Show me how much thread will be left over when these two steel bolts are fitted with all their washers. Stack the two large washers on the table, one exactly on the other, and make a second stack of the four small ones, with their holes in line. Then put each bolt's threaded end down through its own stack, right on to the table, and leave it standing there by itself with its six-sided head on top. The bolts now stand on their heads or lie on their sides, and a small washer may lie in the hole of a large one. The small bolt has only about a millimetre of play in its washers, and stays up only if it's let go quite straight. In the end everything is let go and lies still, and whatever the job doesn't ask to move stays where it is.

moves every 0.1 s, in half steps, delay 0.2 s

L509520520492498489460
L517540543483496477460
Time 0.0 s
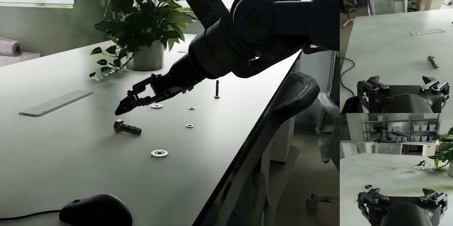C518 R547557577405530511512501599103e687536508 L481558424437560549562500579104e602509336

L521538564482498476460e357442468
L521540559480500477477e336420475
L514526534486500487489
L510524531488498486500
L519540544485496476500e375476529
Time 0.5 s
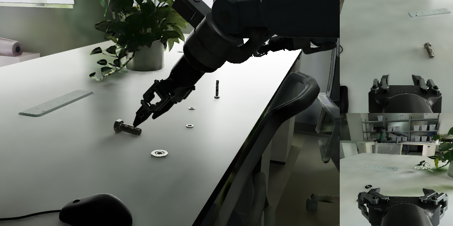C518 R547557577405530511512501599103e687536508 L485567434448576538559499581055e577501333

L504520532488500486500e401468522
L502524529485498485500e405484536
L511536537484496479500
L503522535488500486500
L498518526490500490500e437496539
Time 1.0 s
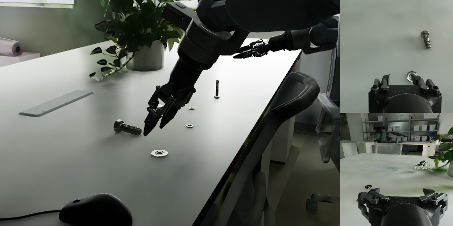C518 R547557577405530511512501599103e687536508 L490576443461588527556499583053e555497339

L503526521491498487500
L504524525492498489500
L501520518493498490500
L500514513493498492500
L497512506
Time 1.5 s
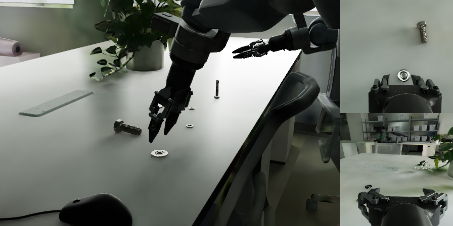C518 R547557577405530511512501599103e687536508 L492582450472594519555499584053e540498349

L499514503e481484511
L501518502498500496500e479478507
L496514497
L496512500499498498500
L501514502
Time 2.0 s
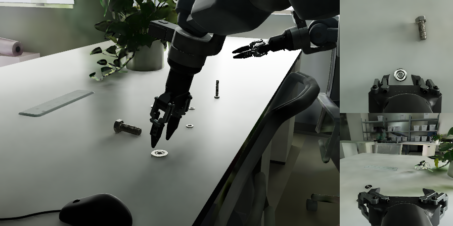C518 R547557577405530511512501599103e687536508 L492585451475596517554499584053e535497353

L501510502e486486508
L502504499e487484505
L496498497
L496500497
hold
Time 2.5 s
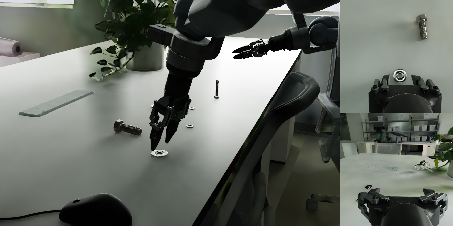C518 R547557577405530511512501599103e687536508 L492587452476596516554499584053e533495354

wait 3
L500506500
L499512503497500499500
L499516503
L502516504e484484509
L500512500e485476506
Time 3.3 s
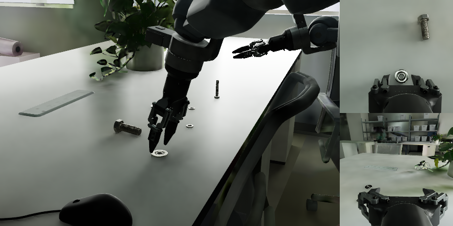C518 R547557577405530511512501599103e687536508 L492588452476596515554500584053e533495355

L497504499
L497504499
L502506499
L500504500e490480503
L502506499e487476505
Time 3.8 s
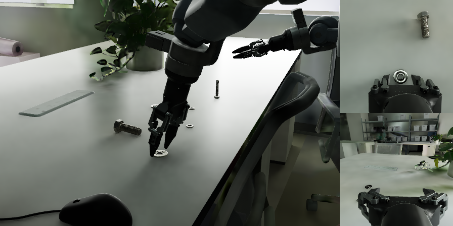C518 R547557577405530511512501599103e687536508 L492591452476596515554500584053e530493356

L497502499
L499504498
L500506500
L499506498
L500500500
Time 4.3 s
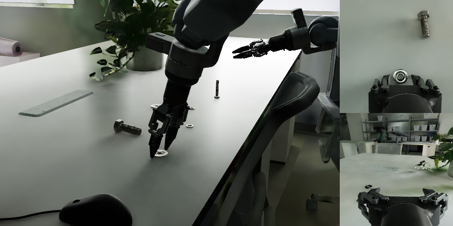C518 R547557577405530511512501599103e687536508 L492591452476596515554500584053e529490357

hold
hold
hold
L500502500500500500476
L500502500500500500476
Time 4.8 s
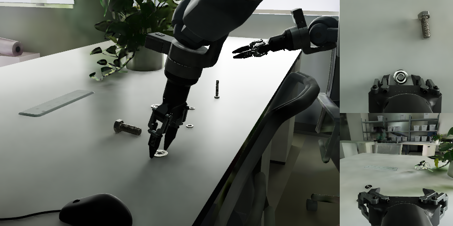C518 R547557577405530511512501599103e687536508 L492591452476596515554500584053e528490357

L500502500500500500483
L499502498500500500494e496492502
L501502497500500500494e496492502
L501502497500500500494
L501502497500500500504
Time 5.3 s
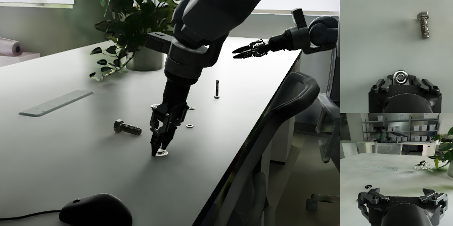C518 R547557577405530511512501599103e687536508 L492591453476596516554499584036e528490357

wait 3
L503486501
L502468504
L502466538
L502472567
L506482570e461500553
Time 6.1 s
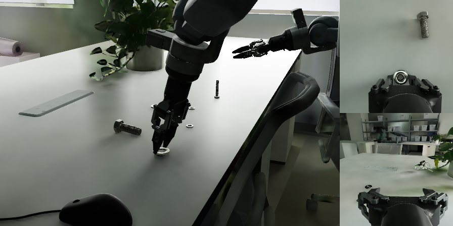C518 R547557577405530511512501599103e687536508 L492589453477596515553500585036e527489358

L501486565e462496555
L501492568
L505494572
L503496569
L501496572
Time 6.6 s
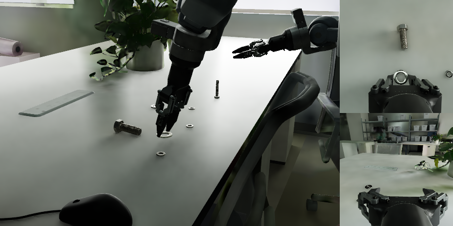C518 R547557577405530511512501599103e687536508 L494586469477596515554500584036e519491371

L503494573
L502498563e476498561
L499502553e480494554
L499502544
L500502534
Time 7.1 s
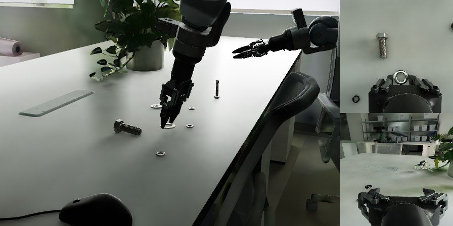C518 R547557577405530511512501599103e687536508 L496587485477596516554499584036e513494385

L502502529
L499500519
L500506509e492488515
L500510504e493486513
L498510505
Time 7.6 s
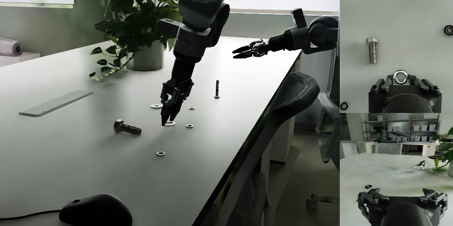C518 R547557577405530511512501599103e687536508 L496588492476596516554499584036e511494392

L498510508
L498510508
L501510506
L500504504
L502502504
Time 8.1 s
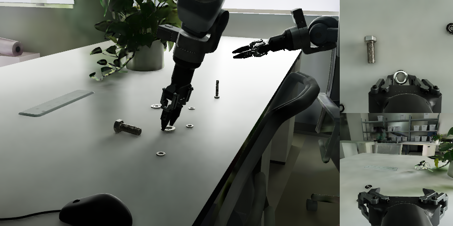C518 R547557577405530511512501599103e687536508 L496591492476596516554500584036e511494394

hold
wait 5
L503502501499500498514
L503502501499500498512
L504502503499500498509
L506502503
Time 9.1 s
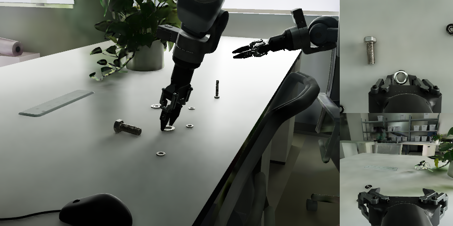C518 R547557577405530511512501599103e687536508 L496591493476596516554500584041e511494394

L506502503
L505502502
L505502502
L504484500
L504468495500502500500
L497464470505510504484
L492470447507516508484
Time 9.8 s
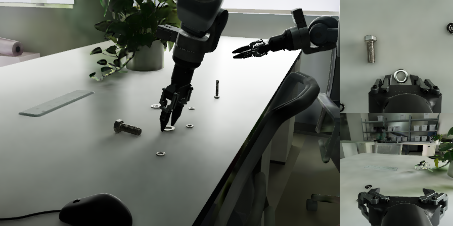C518 R547557577405530511512501599103e687536508 L496590492477596515553500584046e511493393

L495482441504514507488
L503486446506516506500
L499488439507518505500
L498492433505514504500
L499492439506516506500e533462427
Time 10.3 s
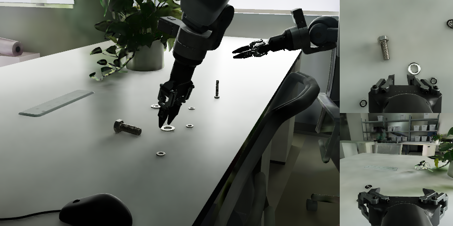C518 R547557577405530511512501599103e687536508 L494585479474594522563500577031e515487376

L498494437508518507500e541458425
L495496432506514506500
L498498442505512504500
L499498457505512504500
L500500462504510503500
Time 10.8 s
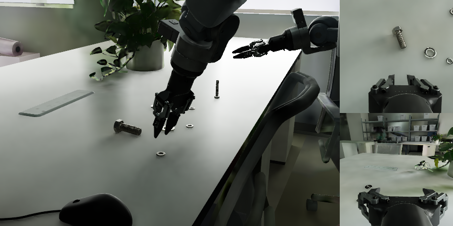C518 R547557577405530511512501599103e687536508 L493585462472591531573499568031e525480357

L500500470503508501500
L497498477503506501500
L497496486e508480489
L497502490501502502500e499482498
L496506497
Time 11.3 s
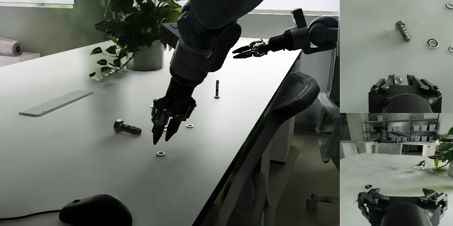C518 R547557577405530511512501599103e687536508 L493586454473590535578499562031e533477349

L496510497
L496510497501502502500
L499512498
L499508498
hold
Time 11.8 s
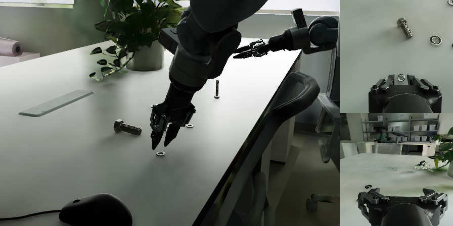C518 R547557577405530511512501599103e687536508 L492588452473589536579500561031e533475349

L500498504
L500498504
L500498504
L500498504
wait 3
L504502503503502501500
L508504502
L510510497
L504512495
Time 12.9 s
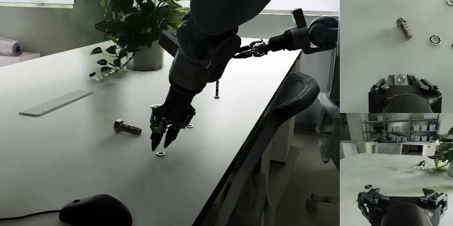C518 R547557577405530511512501599103e687536508 L492589452473589537580499560031e532475349

L500510496
L498508496
L499506498
L501506497
L501506497e492492507
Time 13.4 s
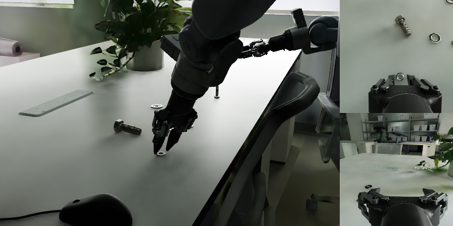C518 R547557577405530511512501599103e687536508 L493590452473589537580499560031e532476349

L499508498e492490507
L497504499
L500500500
L500500500
hold
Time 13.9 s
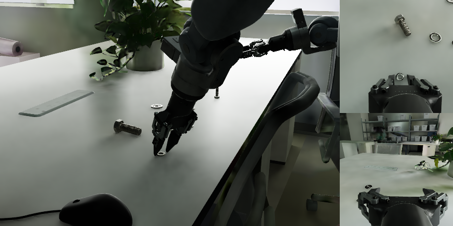C518 R547557577405530511512501599103e687536508 L493591452473588538580499560031e531475350

hold
L499502498500500500483
L499502498500500500483
L499502498500500500488
hold
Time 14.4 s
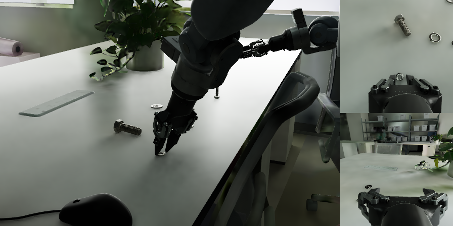C518 R547557577405530511512501599103e687536508 L493591453473589538580499560023e531475350

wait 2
L503484505500500500506
L504466511
L511468542501504502500
L517480564
L526488572502506499500
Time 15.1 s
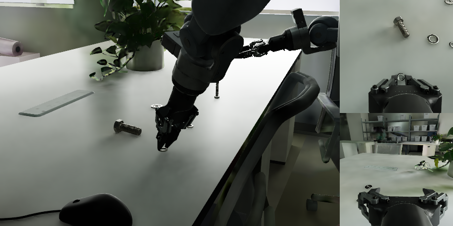C518 R547557577405530511512501599103e687536508 L493588454473589537580499560019e530474351

L525490571
L522494570500504500500
L524496573500506500500
L521496573500506500500
L519498572
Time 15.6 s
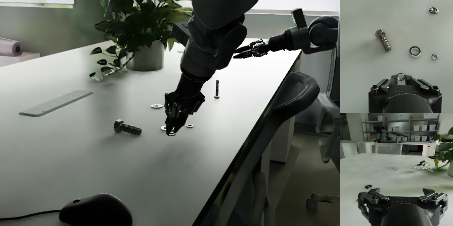C518 R547557577405530511512501599103e687536508 L499586471474589538582499557019e521477362

L520498571501504502500
L520500571500506500500
L521500573e469506569
L519498572500504500500e473504572
L518498570
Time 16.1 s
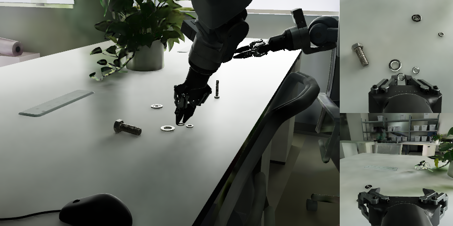C518 R547557577405530511512501599103e687536508 L505586489476589539584499554019e513481378

L517500568501504502500
L519500572
L519502569500504500500
L520500571
L518500570500504500500
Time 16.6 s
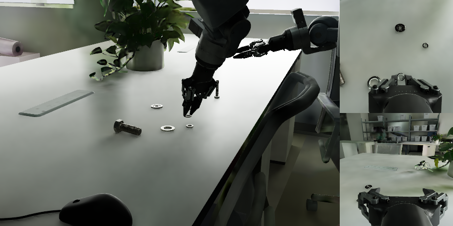C518 R547557577405530511512501599103e687536508 L510586507477589540586500550019e508484395

L511500542
L507502535
L509504538500502500500e496492543
L515500544e497490549
L504498532
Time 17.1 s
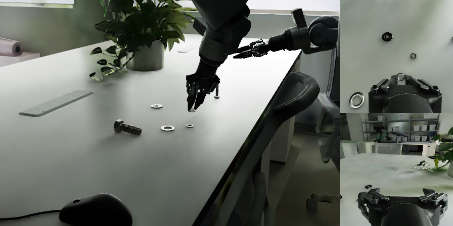C518 R547557577405530511512501599103e687536508 L514587520478589540588499548019e507487408

L503500526
L505500522500502500500
L504504516
L503506514
L505508513e499494519
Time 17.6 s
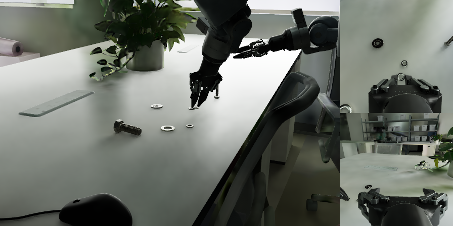C518 R547557577405530511512501599103e687536508 L516587527479589541589500547019e507486416

L505508513e500492521
L501508511
L499504507
hold
hold
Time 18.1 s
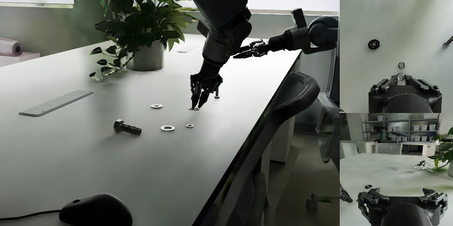C518 R547557577405530511512501599103e687536508 L517589530479589541589500546019e507486420

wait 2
L498500513
L492500523500502500500
L489498522
L487500518
L491500516
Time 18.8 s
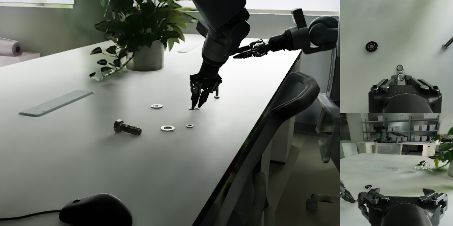C518 R547557577405530511512501599103e687536508 L517590533480589541589499546019e508486423

L492500515
L492502514
L492502515
L494500510
L497500504
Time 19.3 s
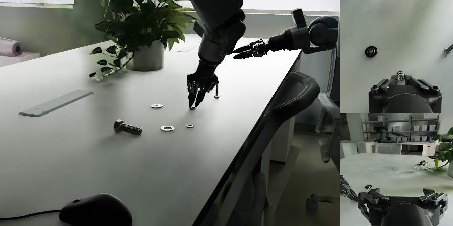C518 R547557577405530511512501599103e687536508 L515590536479589541589500546019e508486425

L500502500
hold
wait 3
R476510486499500489460 L500500500499500498514
R452520471497498477460 L500500500499500498509
R444506464498496480460e485508560 L500500500500500500506
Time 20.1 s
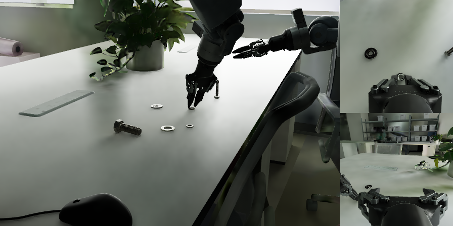C518 R547559577406532512513501599099e686536509 L514590537479589541589499546020e508486426

R444506469499496482477e480508568 L498484496503502501500
R443518463498496476489 L496470493503504501500
R440514462499496478500 L491466491503504501500
R439508463497496479500 L479466475504514503500
R437516464498496476500e479398758 L469466455506522503500
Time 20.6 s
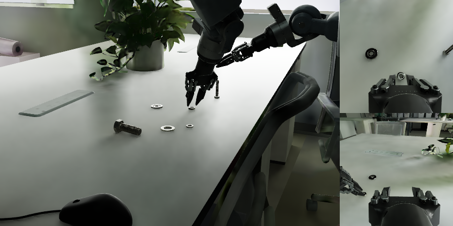C518 R534564569415552509512501599054e679537525 L514588536480588542590499544027e507484423

R448530467502494470500e445380755 L460470444506522503500
R449536461501494468500e398390706 L469474447506522503500e493440433
R447528470502494470500 L468474445508524502500e499438435
R444520473503494476500 L461474446506522503500
R441516475503496476500 L459476442505520502500
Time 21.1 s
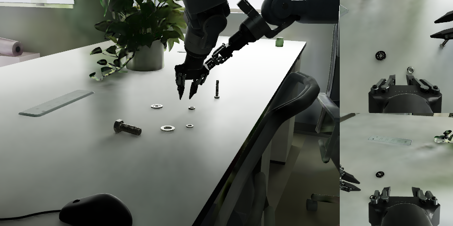C518 R520569560428569505510503599053e664520570 L508580526488585551597499525027e505474408

R440520473500498475500e354430566 L465476444507524501500
R439514481502498478500 L460478444507522501500
R440516482503498476500 L456478444507520501500
R439522472500496475500e354428516 L456476444510522501500
R439516483504498477500 L453478443508520502500
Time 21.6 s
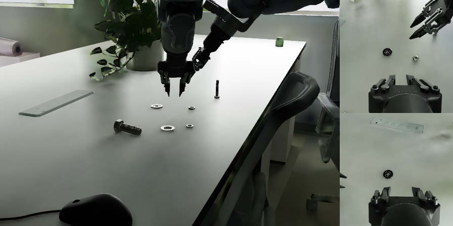C518 R506575551446584502508503600053e630504586 L500575513500581558600498503027e507465392

R441520489503500476500 L455480443507520501500
R440526478502498474500e359412475 L455476443509522500500
R440520487504498477500e369408464 L452480444507518501500
R459516504504500486500 L454480450507516501500
R480518513503502494500 L462480455506516499500e508510477
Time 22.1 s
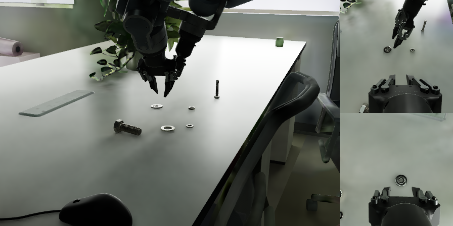C518 R493582541466594499505503600053e597488585 L492569500513576563598498481027e510461382

R497524506502500495500e473476488 L461486458504514500500e507512483
R497520495e470468487 L468488470504510500500
R492510502501500497500 L476490477503508501500
R496504505 L481490481503506501500
Re485468492 L484492484502504499500
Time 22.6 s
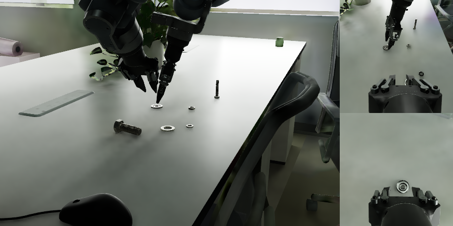C518 R489586541472596500505501600053e585479580 L486566490523573564594499467027e512462379

Re482458492 L484494484502504499500
R496496505 L485494485
R499498503 L486494487503504501500
Re486470492 L488492486503506501500
Re480458488 L487494489
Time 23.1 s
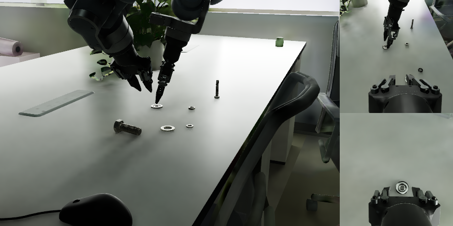C518 R488587542472596500505501600053e582473579 L483564487527572564593499462027e512462378

R497496504 L491496496
L497496499
L497496499
L497498499
hold
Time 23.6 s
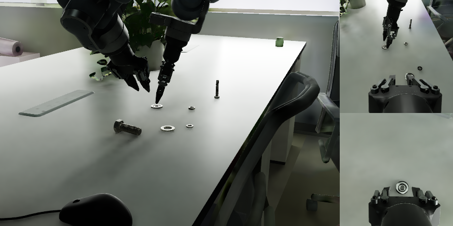C518 R488587542472596500505501600053e580470578 L482564485528572564592499461027e512462378

hold
hold
hold
hold
R499504503
